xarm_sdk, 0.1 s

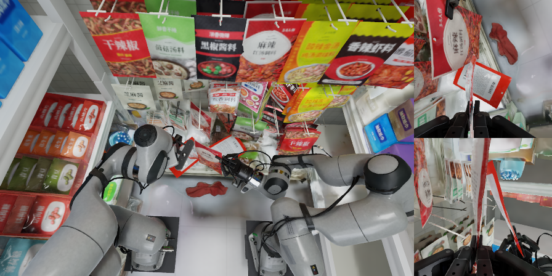R 341 -25 333, 44 88 20, -90 44 0, 4. L 327 161 411, 27 -13 -95, -87 40 -30, 6. Camera -37 23 1277, 45 1 -89, 4 -100 1
right.set_servo_cartesian([341.1, -24.6, 333.4, 0.6, 78.6, 64.2])
right.set_gripper_position(38)
left.set_servo_cartesian([326.8, 160.7, 411.0, -162.7, -0.3, -114.7])
left.set_gripper_position(57)

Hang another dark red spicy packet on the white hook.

right.set_servo_cartesian([369.7, 3.2, 341.9, 0.2, 75.7, 59.4])
right.set_gripper_position(1)
left.set_servo_cartesian([326.7, 160.6, 411.1, -162.7, -0.2, -114.8])
left.set_gripper_position(0)
